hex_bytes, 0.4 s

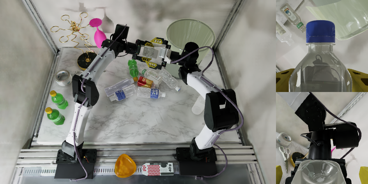R 50 609 570, -97 -6 25, 22 -68 69, 86. L 67 678 624, 96 28 -5, 23 -66 72, 50. Camera 951, 0 87 50, 100 1 0

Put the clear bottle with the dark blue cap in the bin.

7EB7FB8067F67FA812105800800800800800800E8C
